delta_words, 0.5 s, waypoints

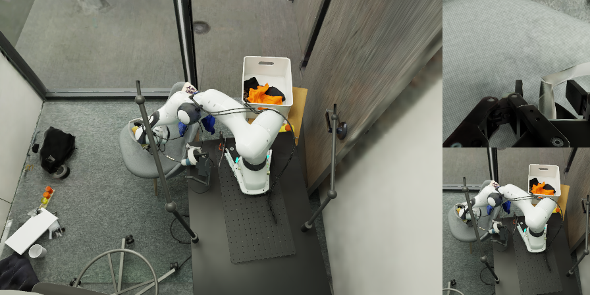R -496 1699 889, -48 87 -7, -55 -24 80, 48. Camera 1586, 0 89 45, 100 0 0

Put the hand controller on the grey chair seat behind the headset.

R right 21 up 41 away 4 tipaway 0 close 1
